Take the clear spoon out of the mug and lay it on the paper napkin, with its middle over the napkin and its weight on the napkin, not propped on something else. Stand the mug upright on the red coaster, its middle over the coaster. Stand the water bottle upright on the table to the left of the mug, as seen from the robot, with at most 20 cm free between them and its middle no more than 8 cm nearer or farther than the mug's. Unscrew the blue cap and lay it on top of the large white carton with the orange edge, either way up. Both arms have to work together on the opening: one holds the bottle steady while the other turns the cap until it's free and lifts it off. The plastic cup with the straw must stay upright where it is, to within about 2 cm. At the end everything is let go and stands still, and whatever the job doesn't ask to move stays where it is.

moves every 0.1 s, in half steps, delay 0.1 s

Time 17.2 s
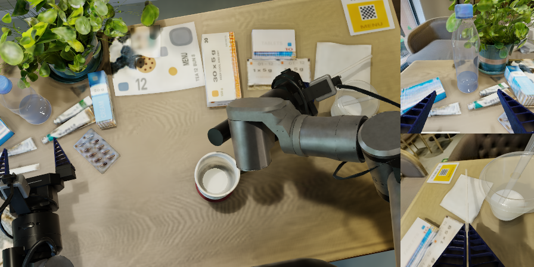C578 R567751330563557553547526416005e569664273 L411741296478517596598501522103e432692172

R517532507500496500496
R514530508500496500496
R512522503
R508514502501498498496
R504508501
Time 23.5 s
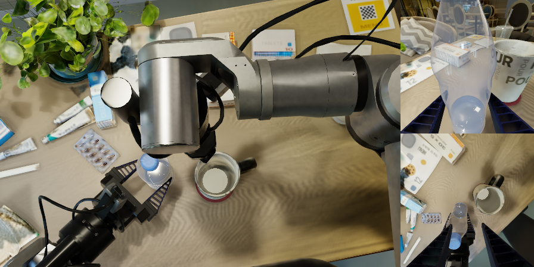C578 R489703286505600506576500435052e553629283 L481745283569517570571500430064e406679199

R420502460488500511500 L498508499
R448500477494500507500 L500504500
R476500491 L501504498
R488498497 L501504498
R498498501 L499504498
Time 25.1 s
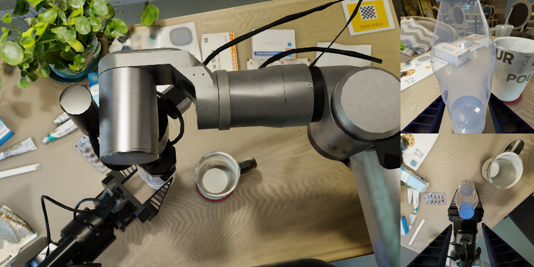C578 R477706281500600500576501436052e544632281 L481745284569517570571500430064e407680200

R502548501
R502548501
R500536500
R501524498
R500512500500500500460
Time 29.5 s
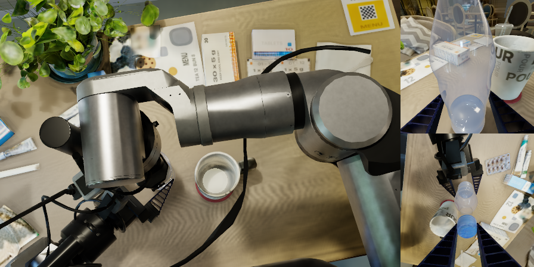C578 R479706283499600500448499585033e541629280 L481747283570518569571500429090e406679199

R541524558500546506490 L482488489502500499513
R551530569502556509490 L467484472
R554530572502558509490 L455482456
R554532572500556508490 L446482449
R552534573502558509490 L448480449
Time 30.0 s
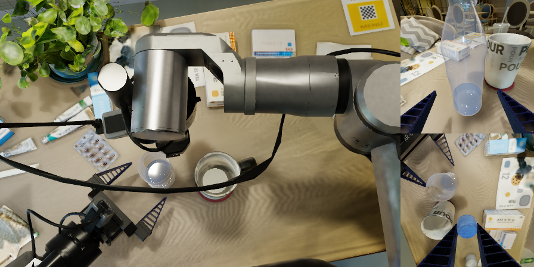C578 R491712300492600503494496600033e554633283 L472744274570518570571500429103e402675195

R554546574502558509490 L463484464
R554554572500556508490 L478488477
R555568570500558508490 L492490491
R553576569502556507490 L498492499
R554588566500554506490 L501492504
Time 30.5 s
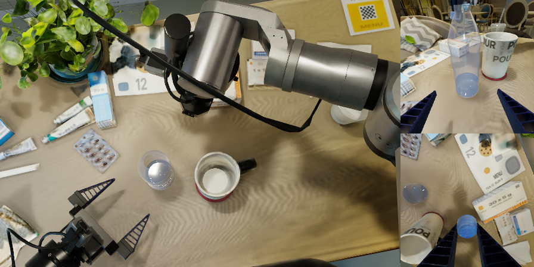C578 R503726319487599510545497589033e563641282 L466743268570518569571500429103e399670191

R551594567500554508490e502562486 L501494504
R546592557500548506490e492562483 L499494504
R539584547500542506490 L499494504
R521560529501526504490 L499494504
R513542512499512502490 L499496502
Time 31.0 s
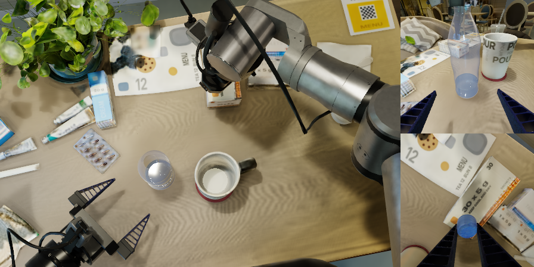C578 R514747333487598516576499565033e562652280 L466743268570518570571500429103e399670191

R499524504 L499496502
R498516499
R496508499
R499506498
R497504497
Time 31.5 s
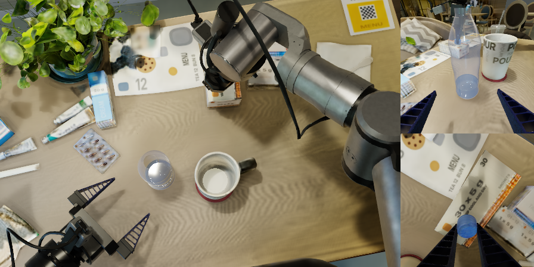C578 R515750333487598516577500564033e560655279 L466742268570517570571500429103e399670191

R496502499
R496502499
R496502499
R496502499
hold
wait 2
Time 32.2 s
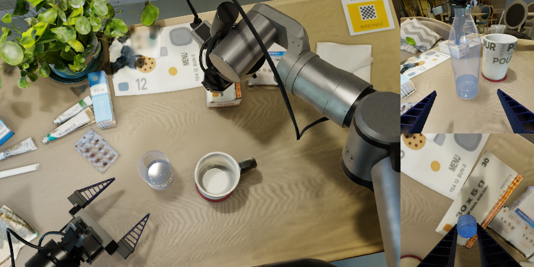C578 R514750333487598516577500564033e560655278 L466742268570517570571500429103e398670191

hold
R500500500500500500521
R500498500500500500521
R500498500500500500517
hold
R502488499
R503478497
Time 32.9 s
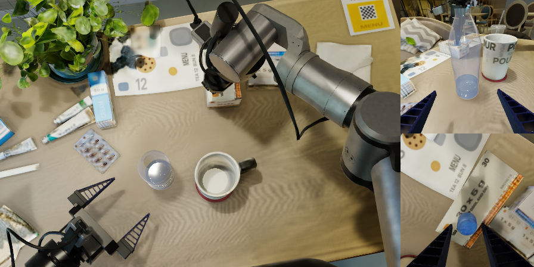C578 R514749333486598516577500564052e562654279 L466742268570517570571500429103e398670191

R508452494
R509432490
R509422490
R508424488
R507444492
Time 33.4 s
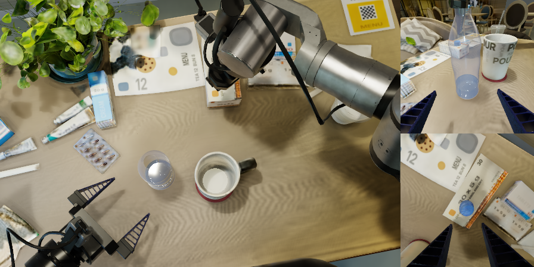C578 R517734330487598516577500564052e569647281 L466742268570517570571500429103e398670191

R504464495
R501484496
R502492501
hold
hold
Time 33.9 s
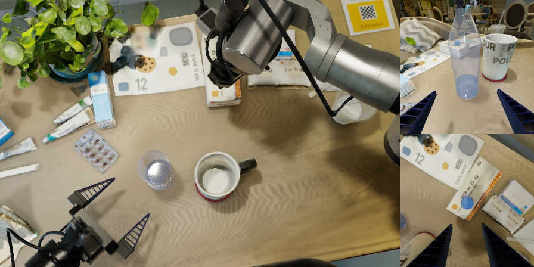C578 R517730329486598516576500565052e573644281 L466742268570517570571500429103e398670191

hold
hold
hold
hold
hold
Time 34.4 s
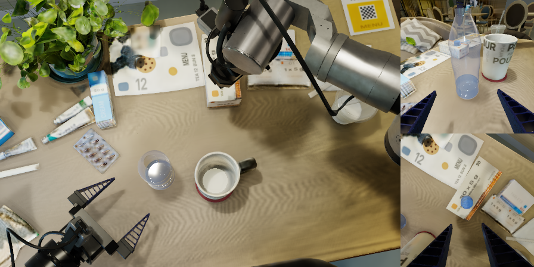C578 R517729330486598516576500564052e573644281 L466742268570517570571500429103e398670191

hold
hold
hold
hold
hold
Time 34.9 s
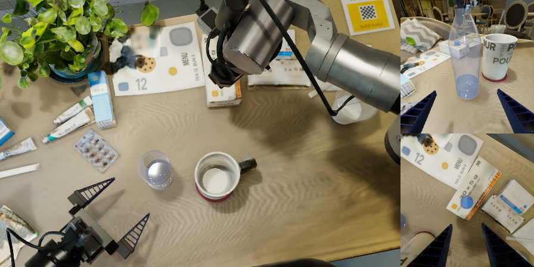C578 R517729330487598516576500564052e573644281 L466742268570517570571500429103e398670191

done
